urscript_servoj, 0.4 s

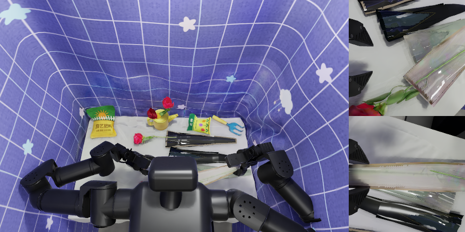R joints -113 -122 110 -158 -2 27 95, 204 -312 185, -2 15 -99, 97 25 2, 45. L joints -29 79 -53 -150 1 30 -54, 237 106 86, 4 -49 -87, -85 43 -29, 47. Camera -101 -5 1235, 50 -1 -87, 0 -100 1
servoj([-1.9689, -2.1219, 1.9162, -2.7630, -0.0338, 0.4638, 1.6537]) # right
rq_move(148) # right
servoj([-0.5034, 1.3723, -0.9195, -2.6222, 0.0173, 0.5265, -0.9398]) # left
rq_move(145) # left

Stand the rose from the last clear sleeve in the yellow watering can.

servoj([-1.8331, -2.3106, 1.9373, -2.6401, -0.0332, 0.2170, 1.5501]) # right
rq_move(255) # right
servoj([-0.4434, 1.4266, -0.9091, -2.7106, 0.1677, 0.6577, -0.8021]) # left
rq_move(156) # left
